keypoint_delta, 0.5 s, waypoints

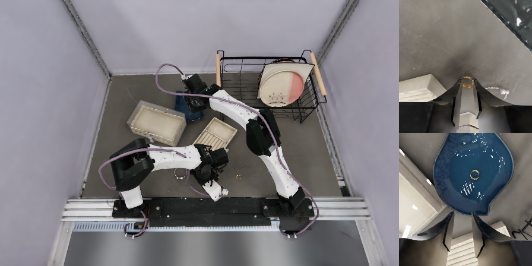R -58 848 595, -34 80 49, 89 11 44, 30. L -26 922 294, 5 99 -9, -80 -1 -60, 20. Camera 946, -3 88 48, 100 3 0

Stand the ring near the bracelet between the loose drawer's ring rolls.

R500500500504500502496499498 L501480501520501515488499491
